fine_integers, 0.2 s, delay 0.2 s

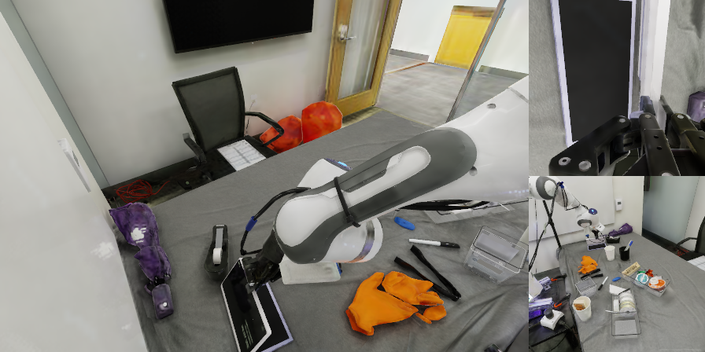R 582 471 104, 13 52 -85, 19 82 53, 10. Camera 307 606 660, 66 -43 -61, -56 -82 -3
58168,47051,10404,3371,29345,8448,1013

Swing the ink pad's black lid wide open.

56442,47658,11865,3559,30722,3826,0
